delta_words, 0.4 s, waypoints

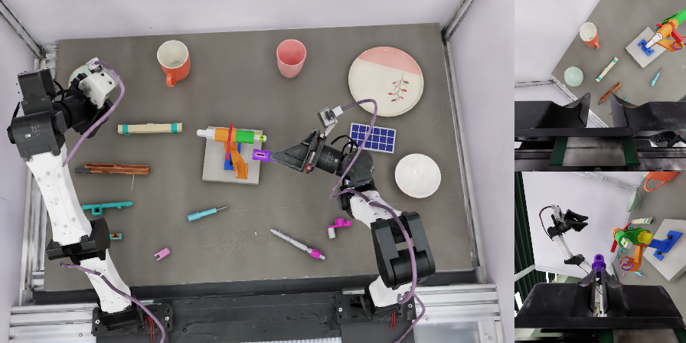R 42 1221 367, -93 -9 37, -1 98 21, 9. L -346 1114 437, 40 73 56, 69 16 -71, 40. Camera 1441, 0 97 26, 100 0 0

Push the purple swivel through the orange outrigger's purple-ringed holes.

R right 14 down 46 near 12 tipnear 9 ccw 3 close 9 L right 45 down 22 away 4 tipaway 4 cw 23 close 1
